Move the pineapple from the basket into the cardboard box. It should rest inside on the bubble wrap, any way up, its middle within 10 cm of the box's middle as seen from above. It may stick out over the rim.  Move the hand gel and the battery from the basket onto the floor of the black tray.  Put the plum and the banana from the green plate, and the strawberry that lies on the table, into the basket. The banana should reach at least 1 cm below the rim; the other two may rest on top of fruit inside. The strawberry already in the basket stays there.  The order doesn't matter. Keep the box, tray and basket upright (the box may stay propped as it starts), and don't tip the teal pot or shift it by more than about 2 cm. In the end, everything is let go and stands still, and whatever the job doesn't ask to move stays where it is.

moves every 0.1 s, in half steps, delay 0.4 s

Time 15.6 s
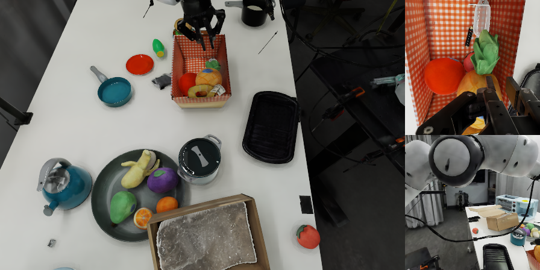C563 R505631387526596490596474505027e603544373

R488566490497512505507
R493568488496508507500
R494552487496506507500
R500548488497504505500
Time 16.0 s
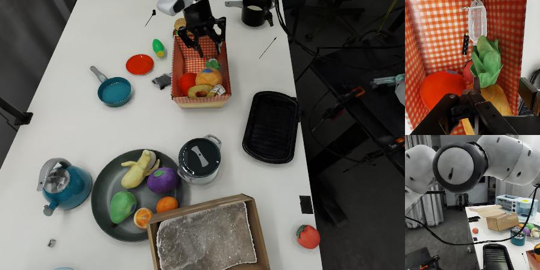C563 R506639388529595487595470494056e601548374

R502542489497504505500
R502540489498504506500
R500534488498504506500
R502532489498502506500
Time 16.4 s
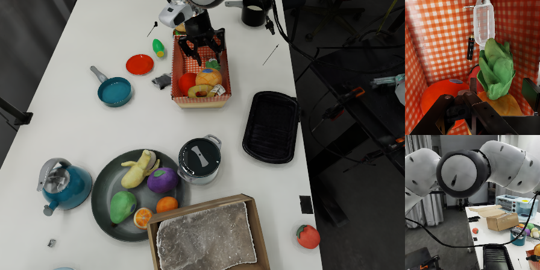C563 R506647387529595486595470492059e600551374

R502528489498502506500
R501528491498502506500
R501526491498502506500
R501526491498502506500
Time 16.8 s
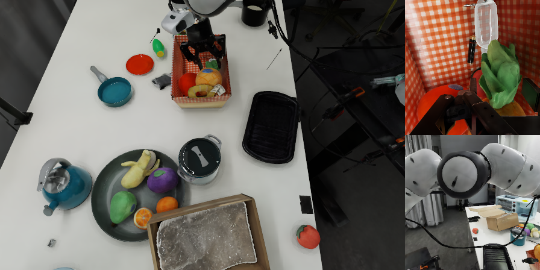C563 R507652386528595485595470491059e600551374

R501526491498502506500
R501520491498502506500
R498516492
R497510493
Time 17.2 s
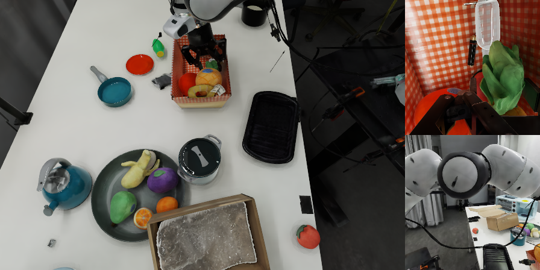C563 R508655386528595485595470491059e600551374

R497508493
R497508493
R497508493
R501506496
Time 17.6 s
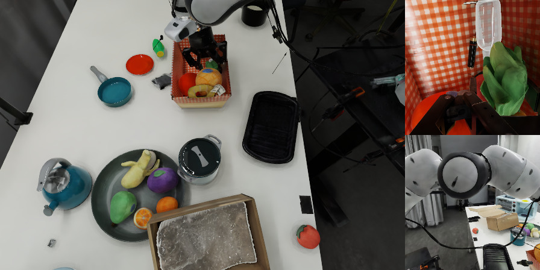C563 R508657385528595485595470491059e600551374

hold
R504494501
R503492502
R503492502
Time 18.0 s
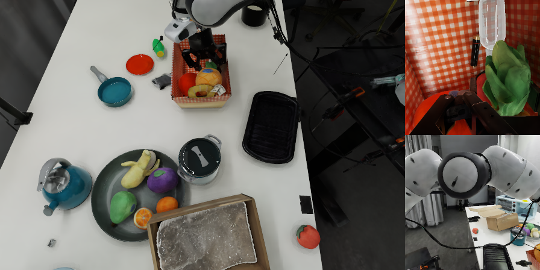C563 R508658385526595484595472490059e600551374

R502496501
hold
hold
R499504502
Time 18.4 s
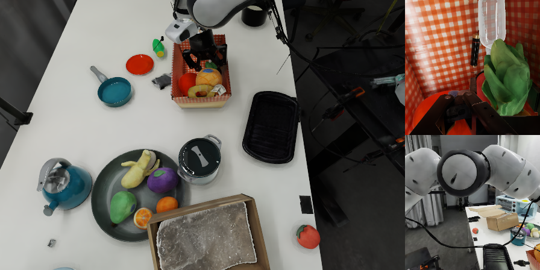C563 R508658384525595484596473489059e600550373

R497504501
R497502501
R497502501
R497502501
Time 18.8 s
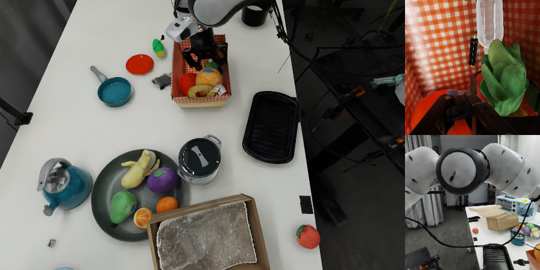C563 R508657384525595484596473490059e601549373

R497502501
R497502501
R497502501
R497502501
R497502501
R497502501
R497502501500500500460
R497502501500500500460
R497502501500500500460
R497502501500500500460
R497502501500500500464
R497502501500500500464
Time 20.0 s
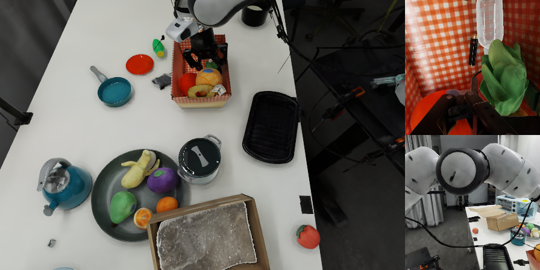C563 R508657385526595484596473490051e601549373

R497502501500500500464
hold
hold
hold
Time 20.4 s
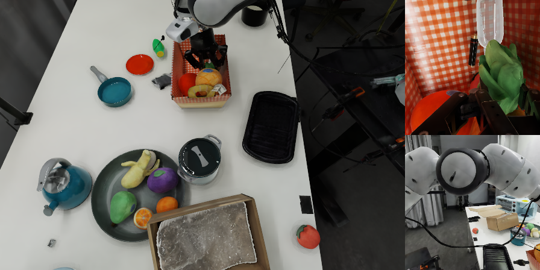C563 R508658385526595484596473490036e601549373

hold
R495474504
R488448507
R487406508
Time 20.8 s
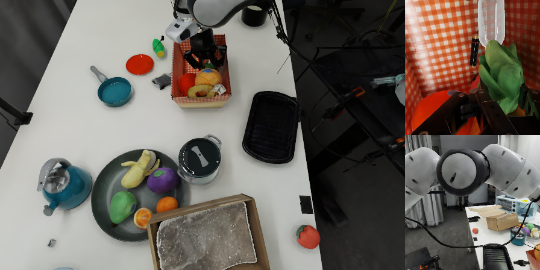C563 R508658385525595484596473490036e601549373

R492372509
R501348506
R511336502
R519356500502502494490
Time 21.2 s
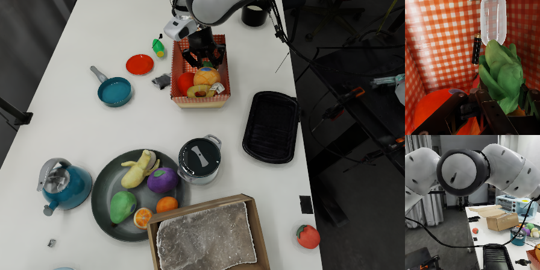C563 R506655385524596484596474491036e601549373

R524380499502504494490
R525426502503504492490
R524462504503504492490
R523484505504504493490
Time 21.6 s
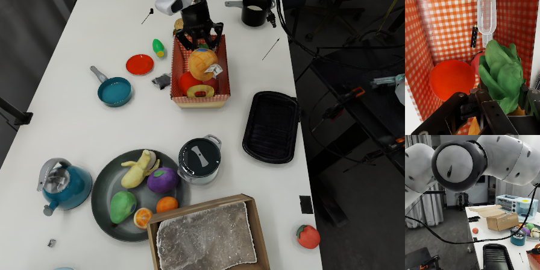C563 R503636385523596483597475492036e602546374

R523492505504504493490
R521492504504504493490
R521492504504504493490
R519490500502504494490
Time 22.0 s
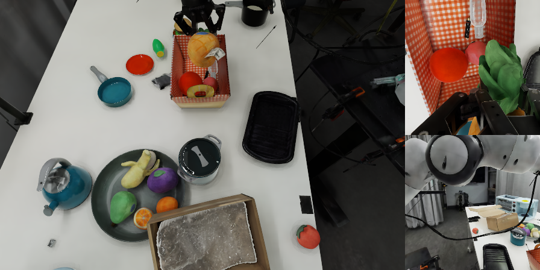C563 R503625384523596483597475493036e604542374

R516490498
R511490498
R508492498
R506494499
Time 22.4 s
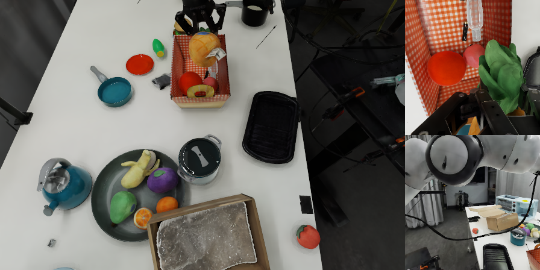C563 R504625385525596484596474491036e604542374

R503498499
hold
hold
hold
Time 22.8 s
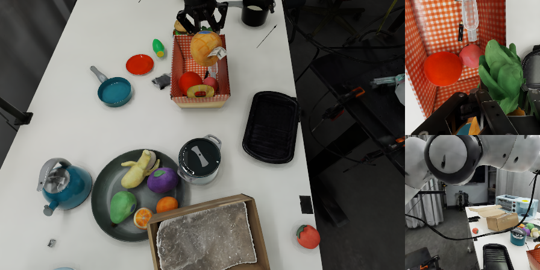C563 R506624385526595484596473490036e604541374

hold
hold
hold
R495494471503508502490
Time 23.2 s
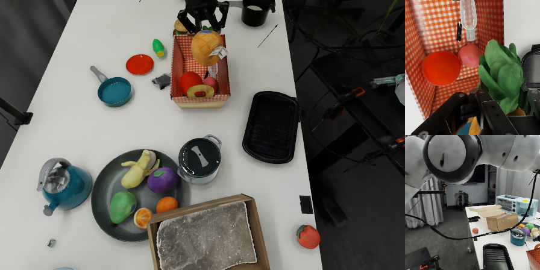C563 R506624385526595484596472490036e605540374

R494488443505516503490
R492484416507524504490
R492482402508528505490
R494482396507530507490
R495488423506524506490
R497490424505524508490
R497492424503526507490
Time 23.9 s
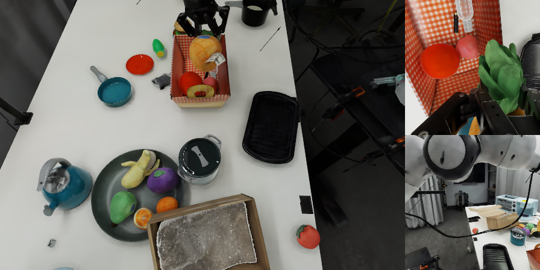C563 R506622378525595484594472482036e606538372

R496494414505530508490
R496496428503524507490
R498496422503526507490
R499496418502528508490
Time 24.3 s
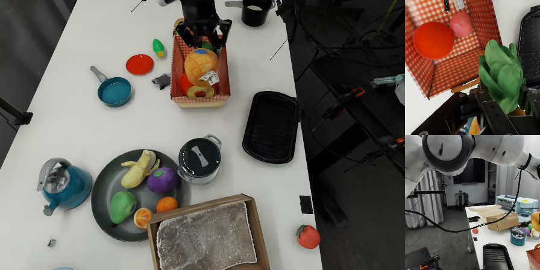C563 R506620365522596485592474471036e608534366

R498496411503530509490
R498496427502524508490
R500496423503524507490
R499498421503526507490
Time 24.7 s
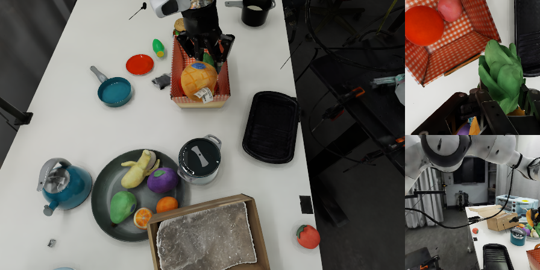C563 R506619353519597486588477459036e611530362

R499500413505530508490
R498500430503524507490
R500500426503526507490
R500500423505528508490
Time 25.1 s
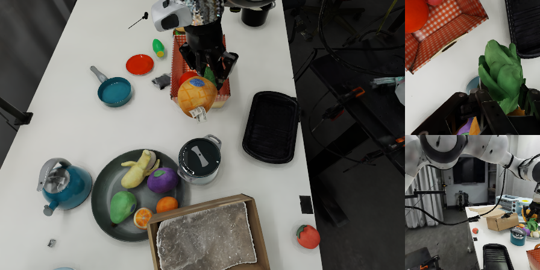C563 R507618341516598486583479449036e613528357

R500502416505530508490
R499502432505524508490
R498502430505524508490
R498502427506526509490
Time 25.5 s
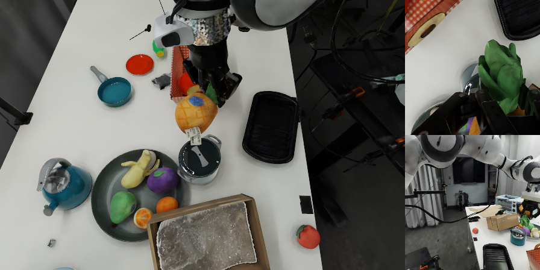C563 R508618329513598487577482438036e615526353

R497500420508530510490
R495500437506524509490
R497500436507524507490
R496502433509526508490
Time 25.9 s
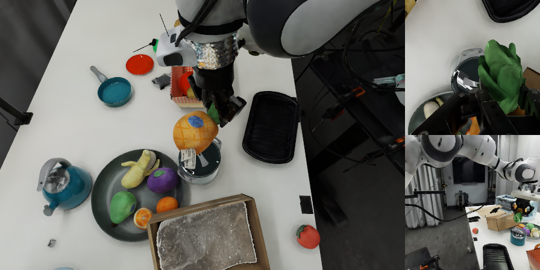C563 R509618316510599487569484429036e617526349

R494502425509528508490
R490502439508522510490
R486504434508524510490
R482504429508526510490
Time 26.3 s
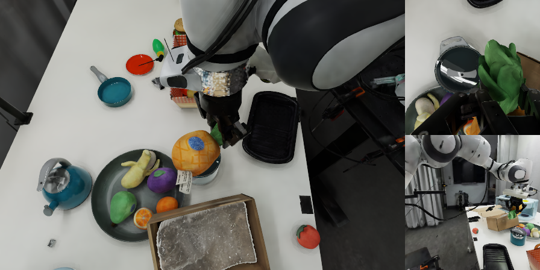C563 R511618305508599488561486422036e618526345

R480506420511528509490
R476508434509522508490
R474512426509522508490
R474514423509522508490
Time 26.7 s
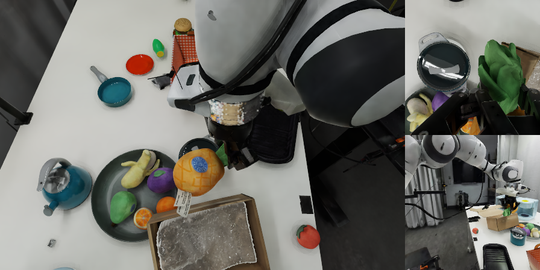C563 R514618294505599490552489415036e620526340

R476516415509524508490
R478514431509518508490
R482520429510520507490
R484524425510524507490
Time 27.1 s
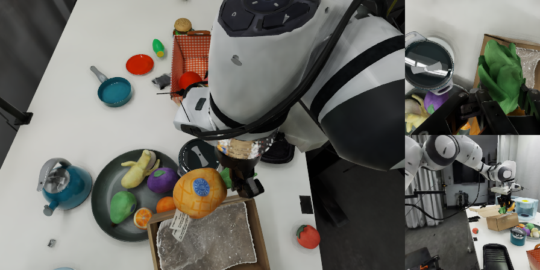C563 R515617283503600492541492409036e621527336

R485528416513530506490
R484526432511522505490
R487542436508514505490
R486558441507506504490
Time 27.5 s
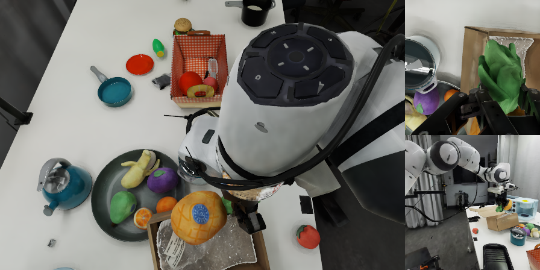C563 R516619271500600494532494405036e620532330

R489570440507504504490
R487558454507502504490
R487562461505502503490
R485558469504500505490
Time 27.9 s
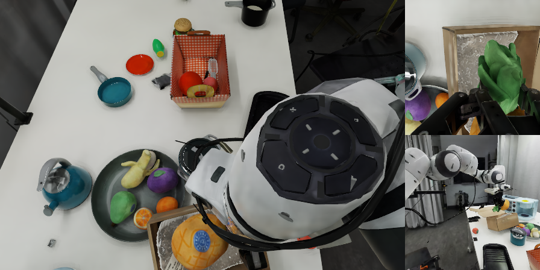C563 R517623259499600497521497402036e619540324

R486556474504500505490
R485552476503500507490
R484538477501500506490
R483534479500500507490
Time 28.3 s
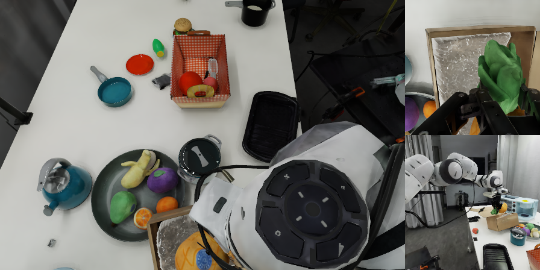C563 R518632253499600498520498402036e617547321

R480530482500500507490
R480530482500500507490
R483530482500500507490
R483524482500500507490
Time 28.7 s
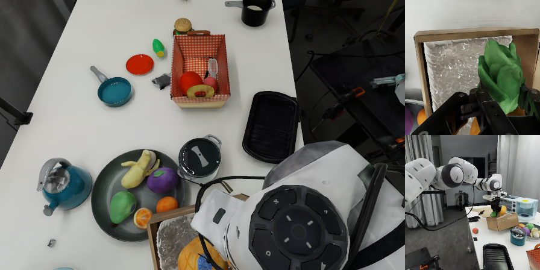C563 R519638252500600499520499402036e616551319

R483524482500500507490
R482526484500500507490
R484522485500500507490
R484520485500500507490
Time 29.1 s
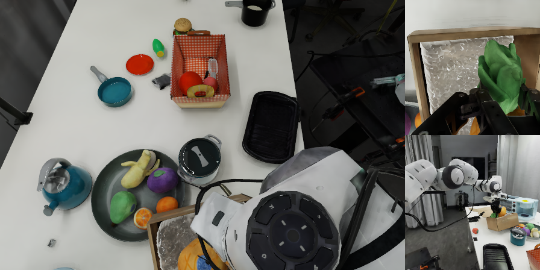C563 R518641252500600500520500402036e616552319

R484518485500500507490
R484516485500500507522
R484514485500500507522
R485512486500500507522
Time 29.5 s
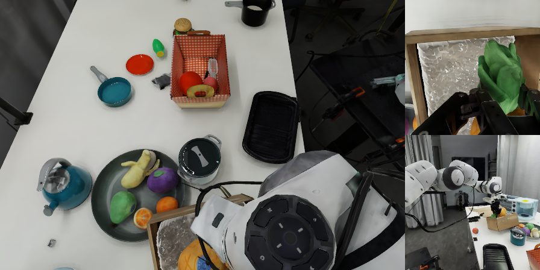C563 R518643252500600500520500402036e616553318

R485512486500500507516
R485512486501500506506
R488512490
R488510492
